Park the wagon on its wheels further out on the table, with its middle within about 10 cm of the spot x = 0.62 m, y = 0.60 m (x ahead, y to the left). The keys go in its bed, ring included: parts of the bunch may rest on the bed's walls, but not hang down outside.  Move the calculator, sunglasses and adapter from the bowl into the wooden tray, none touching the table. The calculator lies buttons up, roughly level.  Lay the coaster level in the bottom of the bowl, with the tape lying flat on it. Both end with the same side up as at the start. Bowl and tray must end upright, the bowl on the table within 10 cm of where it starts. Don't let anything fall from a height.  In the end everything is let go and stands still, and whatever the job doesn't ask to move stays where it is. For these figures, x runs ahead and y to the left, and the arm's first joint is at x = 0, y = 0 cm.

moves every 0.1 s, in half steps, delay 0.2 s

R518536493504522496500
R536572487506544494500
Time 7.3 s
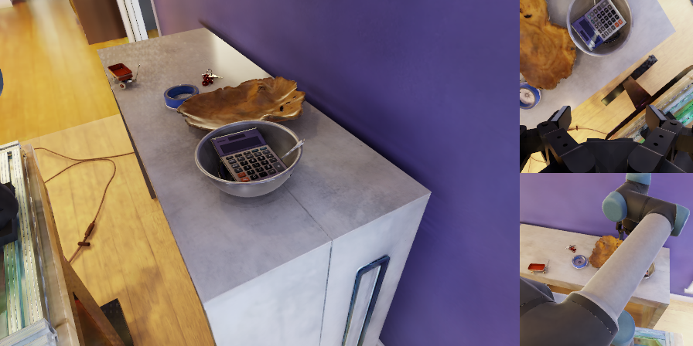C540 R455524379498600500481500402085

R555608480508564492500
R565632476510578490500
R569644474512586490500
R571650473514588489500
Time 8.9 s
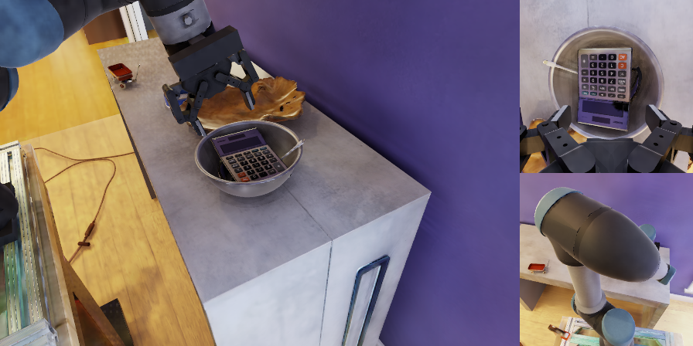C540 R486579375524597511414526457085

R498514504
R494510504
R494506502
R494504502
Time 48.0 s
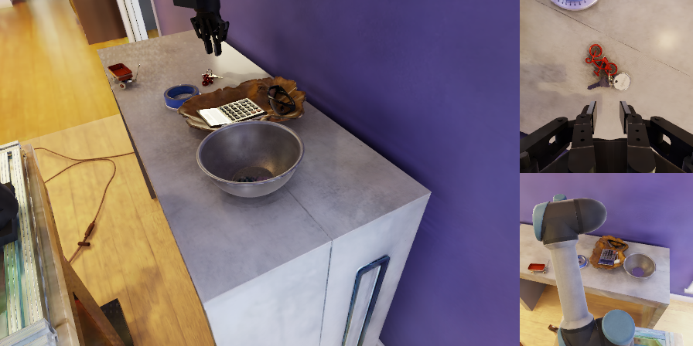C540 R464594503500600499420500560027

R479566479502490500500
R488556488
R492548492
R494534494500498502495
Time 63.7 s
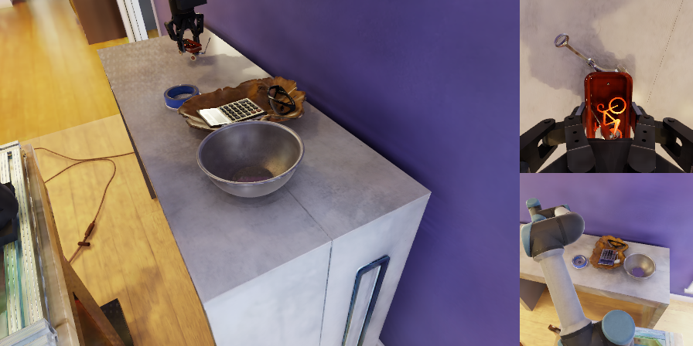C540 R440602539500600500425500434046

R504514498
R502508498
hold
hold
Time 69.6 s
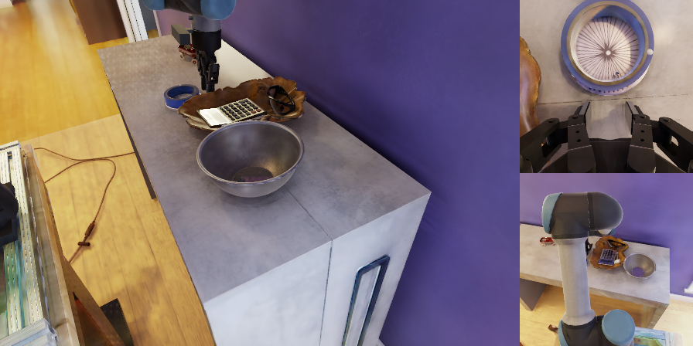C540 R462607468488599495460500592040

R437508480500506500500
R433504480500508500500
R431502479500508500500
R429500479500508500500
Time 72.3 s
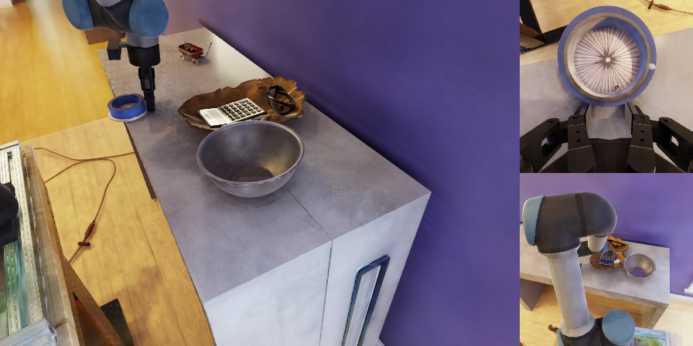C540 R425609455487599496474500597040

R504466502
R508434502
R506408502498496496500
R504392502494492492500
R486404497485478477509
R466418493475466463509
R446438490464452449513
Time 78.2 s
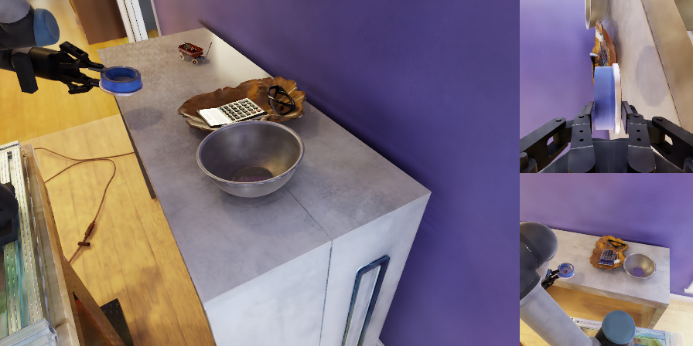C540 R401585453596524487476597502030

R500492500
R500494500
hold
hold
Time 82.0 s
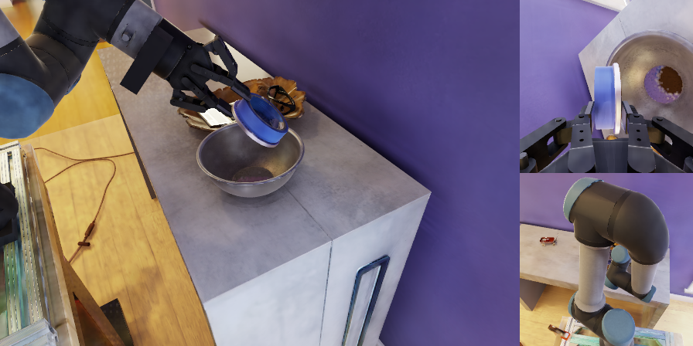C540 R491570377573569501431573499030

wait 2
R500532502
R502564500
R504594500
R504614500
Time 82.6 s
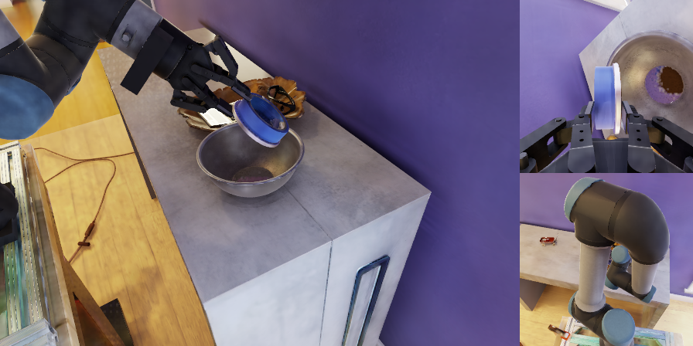C540 R492571377573568501432573499030

R502608500
R500596498
R500574498
R500556498
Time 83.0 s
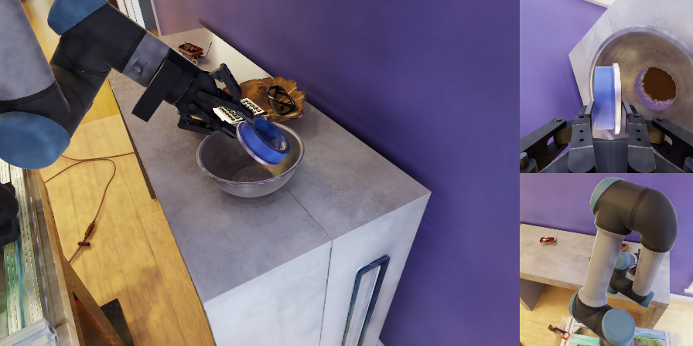C540 R492582377573568501432573499030

R502536498
R502522498500500504490
R500520498499500514514
R496524498499500526500
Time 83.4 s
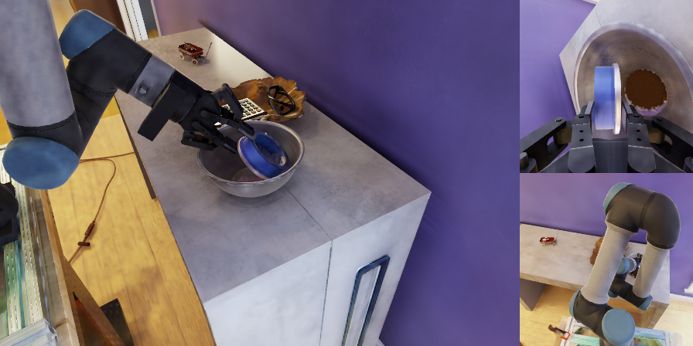C540 R492589376573568501432573499030

R494530500501500536512
R492534500500500544512
R490540500500500548511
R492538500500500550500
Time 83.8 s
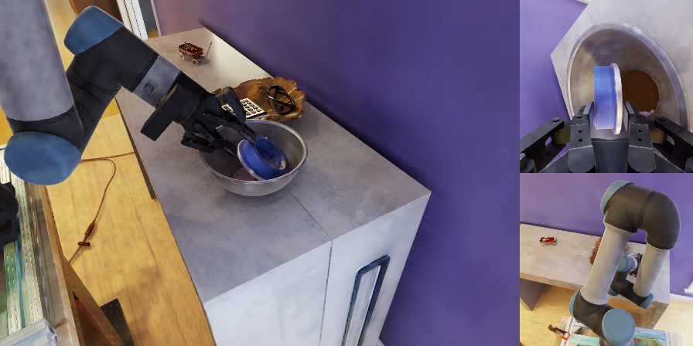C540 R491592376567574501426567499039

R494536500500500550505
R494536498500500552505
R496536498498500552507
R496536498498500552507
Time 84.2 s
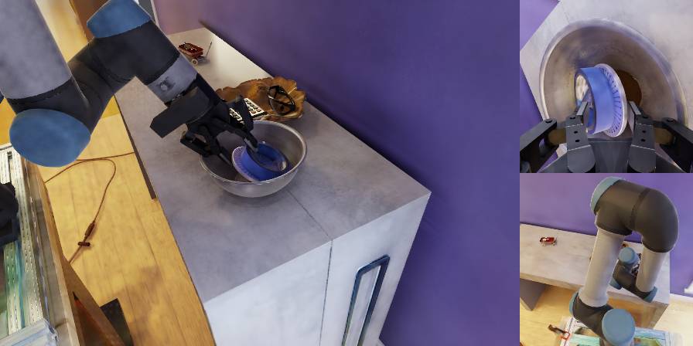C540 R490597376551586501414551499044

R496536500498500552509
R496536500500500552508
R494532500500500548510
R494528500500500544509
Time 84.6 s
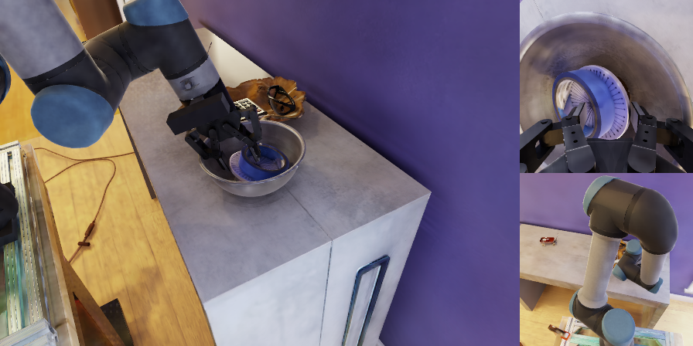C540 R490601376531595500405531499051

R490518500501500536505
R488510500499500530505
R490506500499500522500
R494502500499500514500
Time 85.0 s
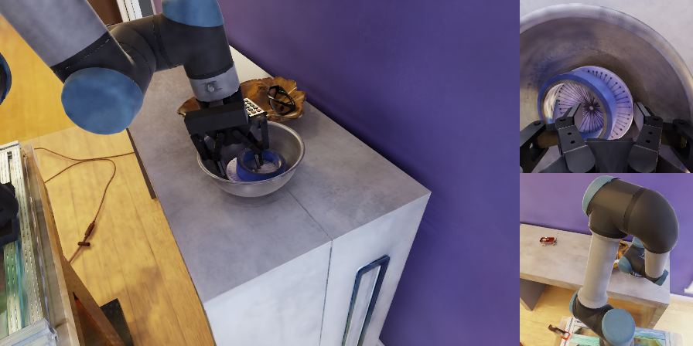C540 R489605376514599500401514499060

R498500500500500508500
hold
hold
hold
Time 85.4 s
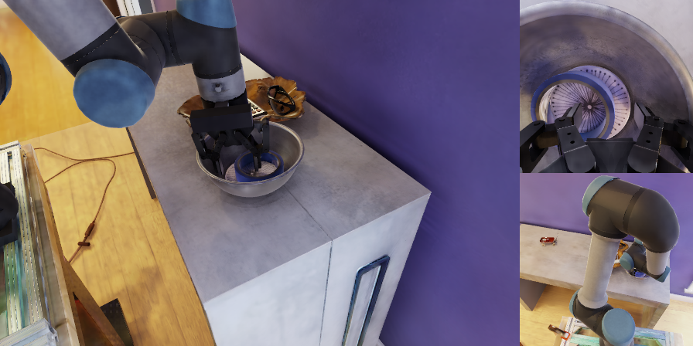C540 R487605376506600500400506499060

hold
hold
hold
hold
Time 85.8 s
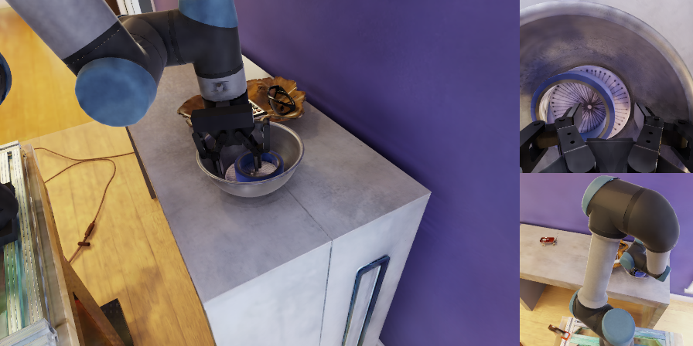C540 R488605376505600500400505499060

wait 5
R494500498
R488498500500500502500
R482496499500500504486
R478496499500500504486
R476496499500500506475
R474496499500500506475
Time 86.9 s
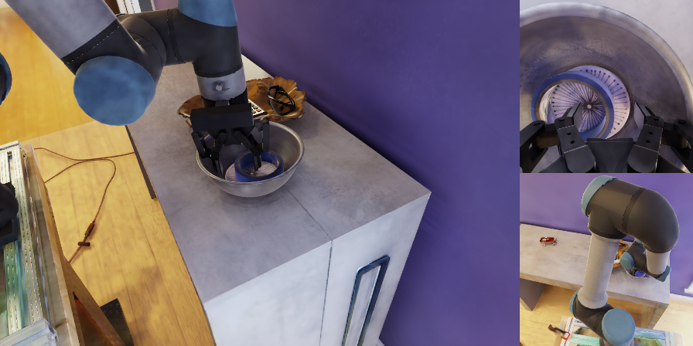C540 R487605376505600500400505499060

R474496499500500506476
R476498499500500504478
R480500499500500504481
R486500499500500502482
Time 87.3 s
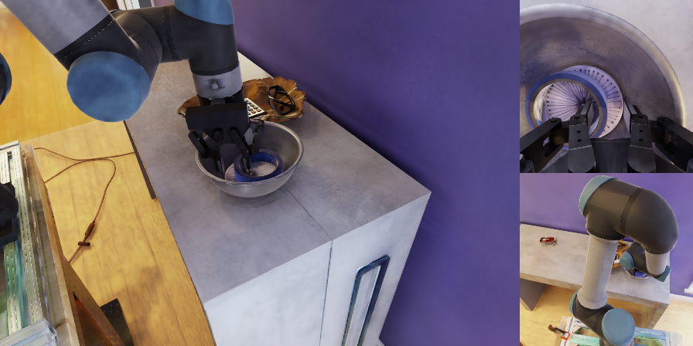C540 R485604376503600500400503499036

R490502500500500502491
R492502500500500502493
R492502500
R494502500
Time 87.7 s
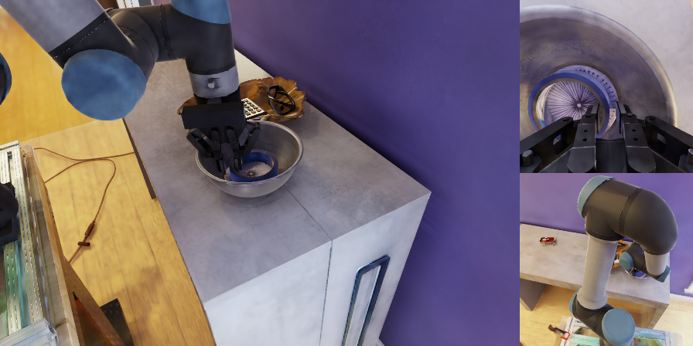C540 R483604376502600500400502499018

R496502500
hold
hold
hold
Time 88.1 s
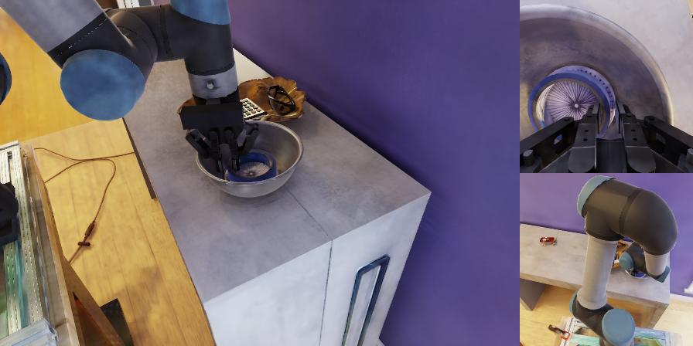C540 R483604376502600500400502499018

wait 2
R502482500
R504466500
R506424500
R506388500
R508360500
R508344500
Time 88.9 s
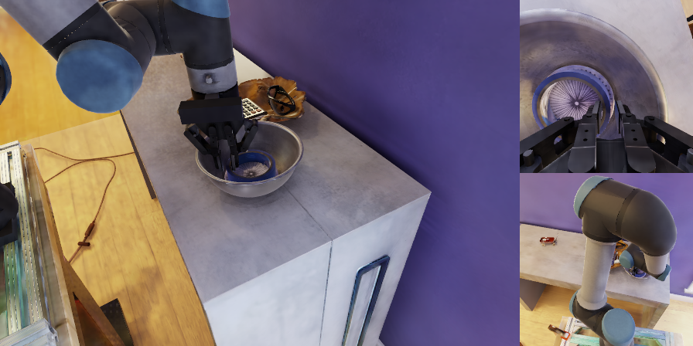C540 R482600376501600500400501499018

R508338500500500498528
R508336500500500498528
R506374500500500498540
R506412500500500498540
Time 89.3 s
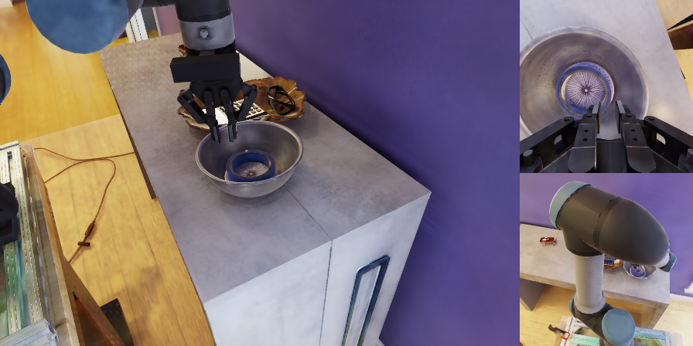C540 R483585376501600500400501499018

R504448500500500498540
R504472500500500500540
R504486500500500500529
R502498500500500500527
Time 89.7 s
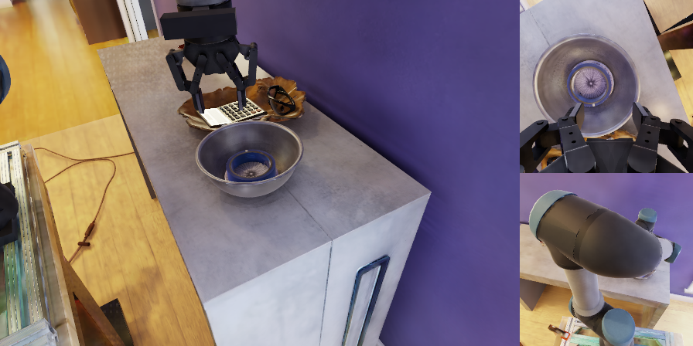C540 R483571376501600500400501499057

R502504500500500500516
R500508500
R500510500
R500510500
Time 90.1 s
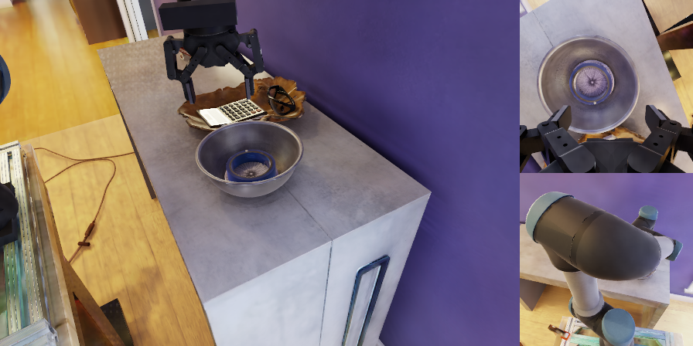C540 R484568376501600500400501499084

R498508500
R498508500
R498504500
hold
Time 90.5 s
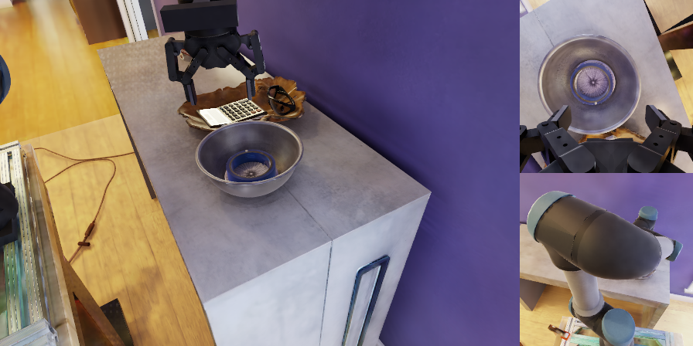C540 R484569376502600500400502499085

hold
hold
hold
hold
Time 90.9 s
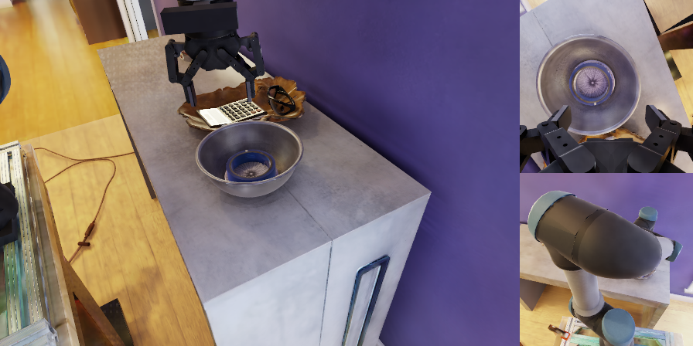C540 R484570376502600500400502499085

hold
hold
hold
hold
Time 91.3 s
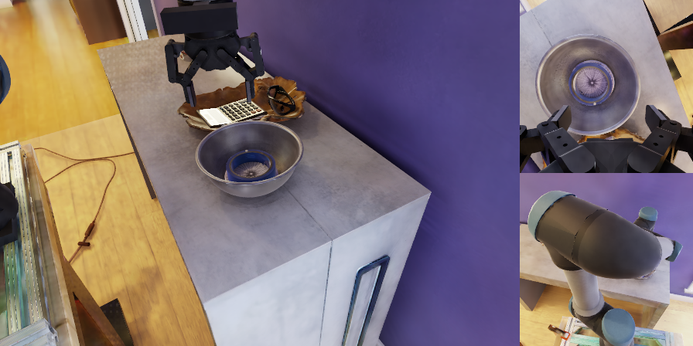C540 R484570376501600500400501499085

hold
hold
hold
hold
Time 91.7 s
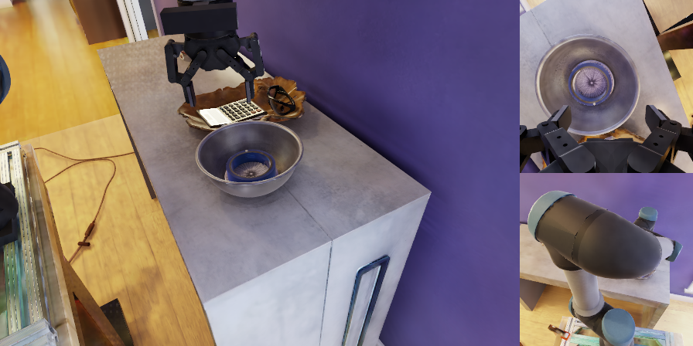C540 R484570376501600500400501499085

hold
hold
hold
hold
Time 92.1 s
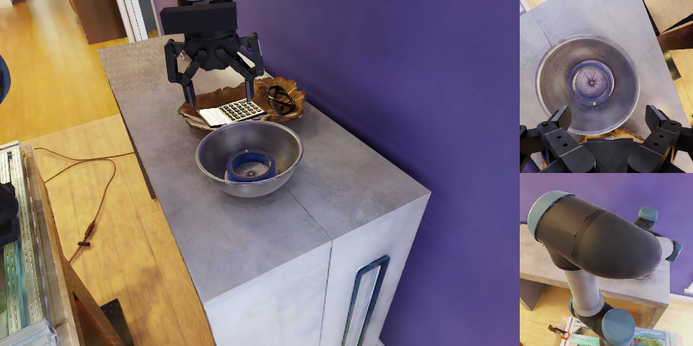C540 R484570376501600500400501499085

done
